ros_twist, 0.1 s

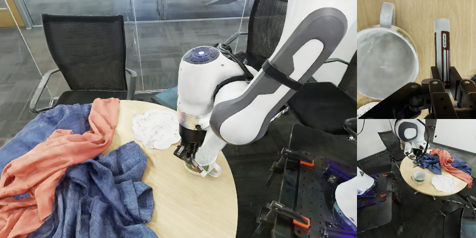R 480 77 155, 2 0 -100, 23 97 1, 15. Camera 349 462 723, 29 -65 -71, -91 -42 1

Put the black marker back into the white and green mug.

twist: {linear: {x: 0.010, y: -0.093, z: -0.005}, angular: {x: -0.05, y: -0.21, z: 0.00}}
gripper: {position: 0.000}
